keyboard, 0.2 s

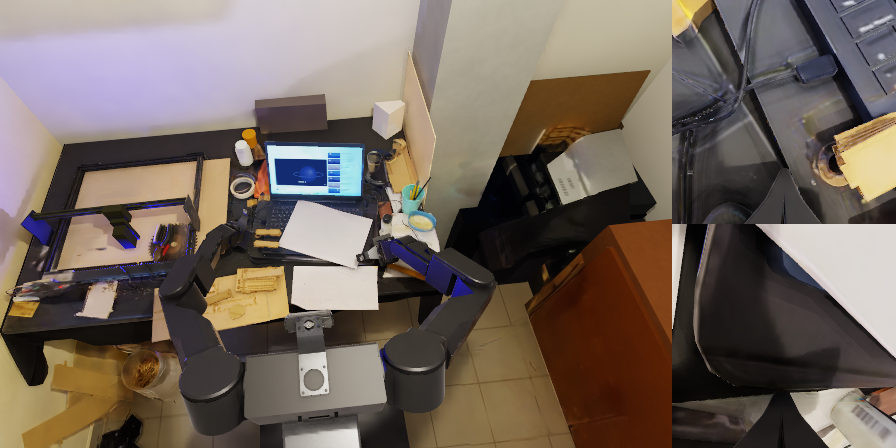R 125 1315 693, -13 89 44, -28 -46 84, 0. L -363 1311 766, 22 84 50, 87 6 -49, 0. Camera 1335, -2 85 52, 100 3 0

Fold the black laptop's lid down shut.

R> a3 s4 L> a1
